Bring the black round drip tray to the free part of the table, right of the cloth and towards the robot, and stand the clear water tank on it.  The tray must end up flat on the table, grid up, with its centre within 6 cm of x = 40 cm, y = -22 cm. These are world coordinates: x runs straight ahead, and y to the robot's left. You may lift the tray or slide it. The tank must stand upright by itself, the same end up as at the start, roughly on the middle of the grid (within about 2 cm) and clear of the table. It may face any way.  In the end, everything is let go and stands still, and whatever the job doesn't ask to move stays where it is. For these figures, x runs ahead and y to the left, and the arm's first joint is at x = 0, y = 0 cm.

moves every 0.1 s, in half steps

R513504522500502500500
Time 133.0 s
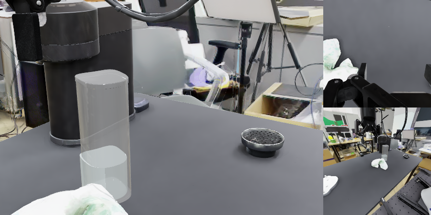C520 R467521319505599486451491414083e573420294

R529510543500504500500
R544516565501506498500
R558520581501506498500
R565522585503506499500
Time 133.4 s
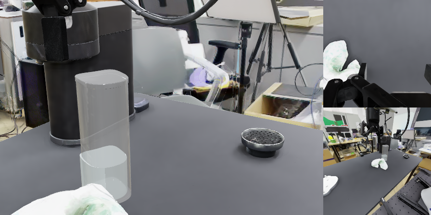C520 R470523326505599485447490416083e573420294

R567520584
R568518582504504499500
R567518580504504499500
R566518577504504499500
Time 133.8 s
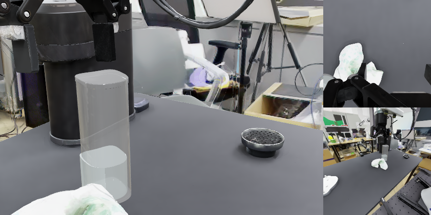C520 R478526338506599485444491418083e574420295

R566518577504504501500
R565520579504504501500
R565520579504504501500
R565522579504504499500
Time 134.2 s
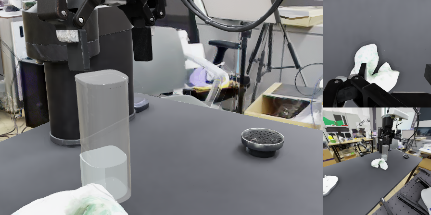C520 R486528350506599485440491420083e574420296

R563524578504504499500
R559526579503504499500
R558530581503504499500
R555532582503504499500
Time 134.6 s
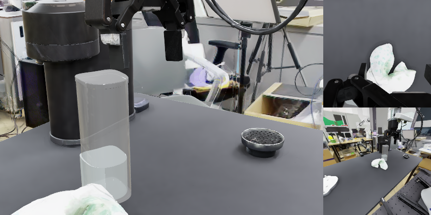C520 R496531363506599485437492423083e574420298

R555534582503504499500
R555532582503504497500
R555532584
R552530585501504496500
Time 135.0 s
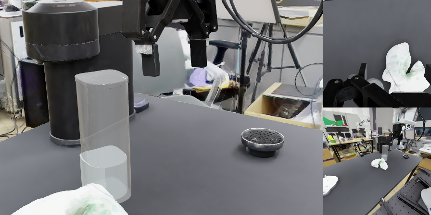C520 R503536373506599486434493425083e572419302

R549528586
R549530588501504496500
R548530590501504496500
R548532590501504496500
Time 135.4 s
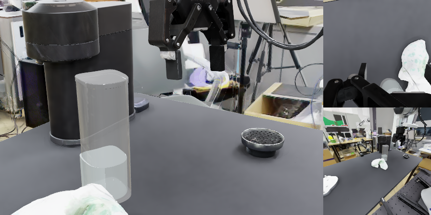C520 R511540386506599485431494428083e568420308

R548532590501504496500
R548534590501504496500
R547536592
R547536592501502496500
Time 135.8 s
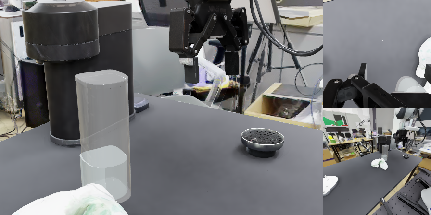C520 R518545397507599485428494431083e563421315

R547538592501504496500
R548538590501504496500
R546538589501504496500
R544540589501504498500
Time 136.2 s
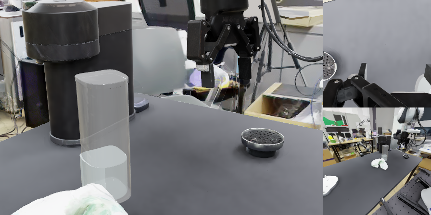C520 R525550408508599486426496433083e559423323

R542540588501504498500
R541542587500506500500
R538544588500506500500
R538546588500506500500
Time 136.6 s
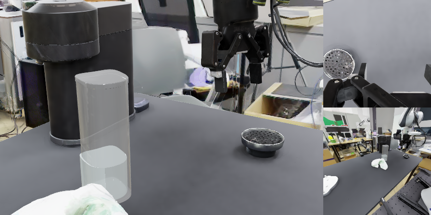C520 R533556421509599486423499436083e555428332

R538546588500506500500
R536548588499506502500
R536548588499506502500
R535550590499506502500
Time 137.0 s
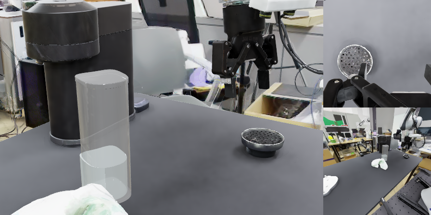C520 R539562432510599486420499439083e552434342

R537550590499506502500
R535550590500506500500
R536550588498506499500
R524538564
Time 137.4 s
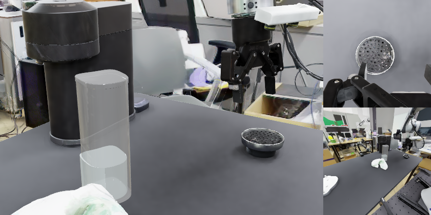C520 R545568444511599487418501443083e550441351

R522536557
R518530549497502503500
R518526545
R515520535495502502500
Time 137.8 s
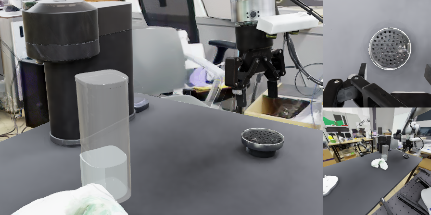C520 R549573452511599488417502444083e549446357

R512518530495502502500
R508516524495502502500
R507516522494502504500
R506514517494502504500
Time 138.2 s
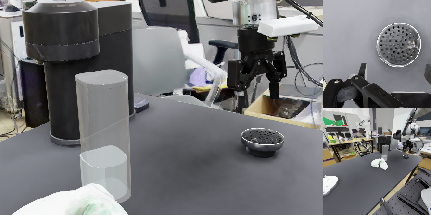C520 R550575455511599487416503445083e549450360

R507514515494502504500
R505512515494500504500
R505512515494500504500
R504512512496500505500
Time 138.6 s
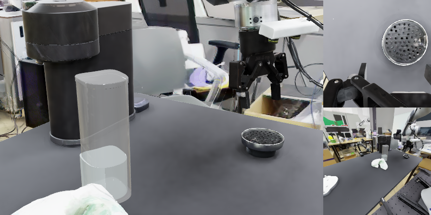C520 R552576458511598487416503446083e549452362

R502510507496500505500
R499508502496500505500
R496504499496500505500
R496504499496498505500
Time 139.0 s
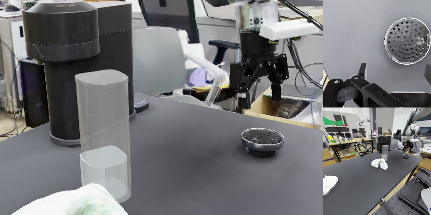C520 R552577459511598487416503446083e549453363

R496504499494498504500
R497504497494498504500
R497504497
hold
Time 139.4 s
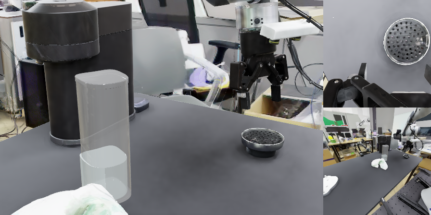C520 R552577459510598485416501446083e550454364

hold
hold
hold
hold
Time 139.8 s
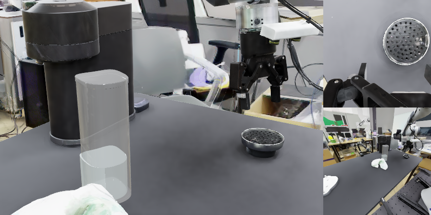C520 R552577459510598485416500445083e550454364

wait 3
R484514490
R467530479
R465548474
R469560474
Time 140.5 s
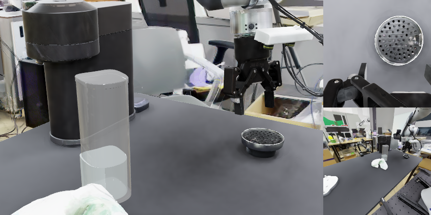C520 R548581456509598483417498444083e549456365

R484566479505504498500
R497562486506506496500
R503546491506506496500
R506536489505506498500
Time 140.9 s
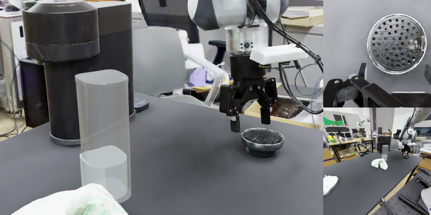C520 R547589454509598482417498444083e547459366

R507526488507506498500
R507522488507506498500
R507516488507504498500
R507514488507504498500
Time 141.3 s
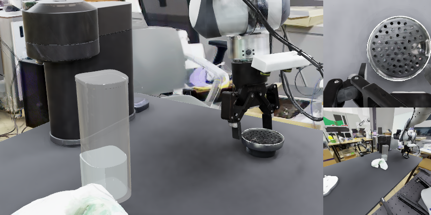C520 R547592453509598483417498444083e547459367

R507514488505504498500
R507516486505504498500
R508516484505504498500
R507514488507504498500
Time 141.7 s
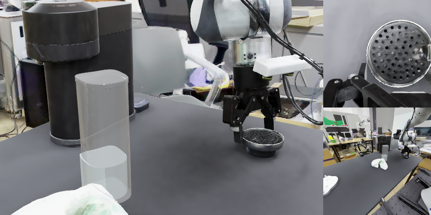C520 R548594452510598483417498445083e547459367

R504510489506504500500
R503506492506502500500
R500504494
R502502494
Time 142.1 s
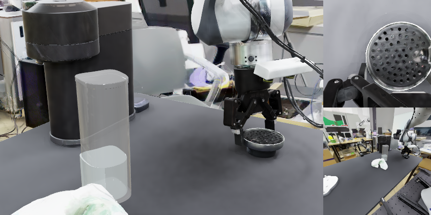C520 R549595451509598483417499445083e547459367

R502502494
R503500492
R500496494
R498492493
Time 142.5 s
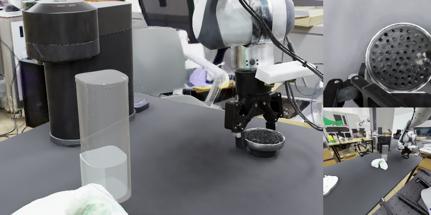C520 R549596451509598485416500445083e547459367

R497490497
R497492497
R498496499
hold
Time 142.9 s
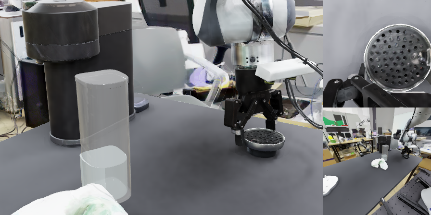C520 R549595451509599486416500445083e547458366

hold
hold
hold
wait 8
R501502503499500497460
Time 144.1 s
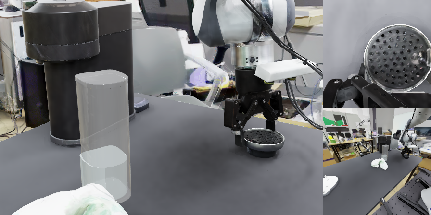C520 R549595450509599485416500446083e547458366

R501502503499500497460
R501500503499500497460
R503500503499500497460
R503500503498500499460
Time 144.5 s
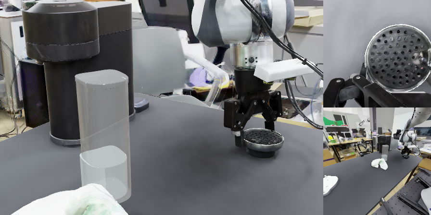C520 R548595450509598485416500446080e547458366

hold
hold
hold
hold
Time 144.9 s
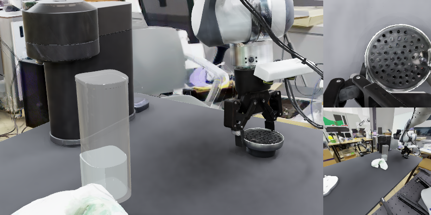C520 R549595451510598485416500446080e547458366

R496474492
R491448484
R481412465
R470380449
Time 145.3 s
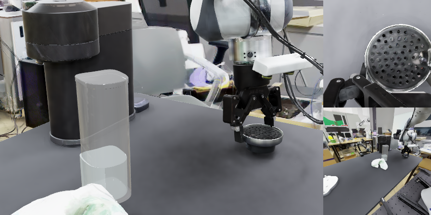C520 R547591451510598484416500446080e547456364

R461384426502502501490
R457400408502504501490
R458434393499506502490
R461460386
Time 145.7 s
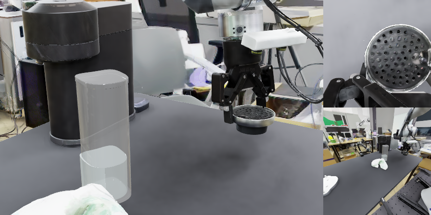C520 R540579443510598484415500448080e546446356

R463476386500506500490
R462482393
R460482398504506501490
R457482401506506502490
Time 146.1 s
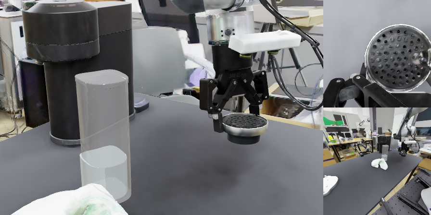C520 R534578429510598482413500451080e545441349

R458486404506506502490
R458492404508504503490
R463508410507504505490
R464524417507502505490
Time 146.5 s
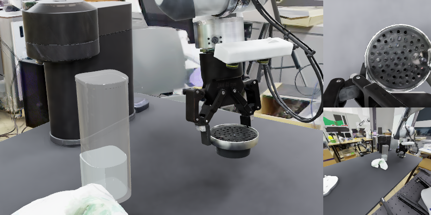C520 R527580418511598482412501453080e543438344

R474538431505502504490
R479542446505502504490
R485540460504502506490
R488528474504502506490
